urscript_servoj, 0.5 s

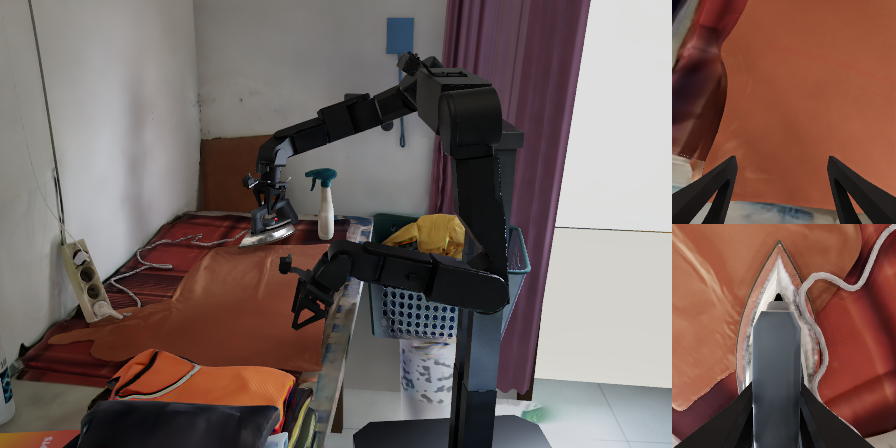R joints -46 58 61 -72 -61 36 60, 553 -397 112, 12 15 -98, 74 -67 -1, 27. L joints -6 -7 2 110 8 0 -69, 482 236 81, 58 -2 -82, -2 -100 1, 70. Torso joints 0. Base. Camera 508 1586 787, -8 -94 -34, -100 8 0
servoj([-0.8025, 1.0168, 1.0640, -1.2562, -1.0712, 0.6240, 1.0402]) # right
rq_move(185) # right
servoj([-0.0995, -0.1210, 0.0326, 1.9189, 0.1434, -0.0033, -1.2061]) # left
rq_move(78) # left
set_torso([0.000])
set_base([0.000, 0.000, 0.0000])

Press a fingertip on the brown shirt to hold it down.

servoj([-0.7897, 1.0876, 1.0553, -1.1221, -1.0712, 0.7086, 0.9553]) # right
rq_move(255) # right
servoj([-0.0995, -0.1385, 0.0466, 1.9426, 0.1473, -0.0017, -1.2100]) # left
rq_move(76) # left
set_base([0.000, 0.000, 0.0005])
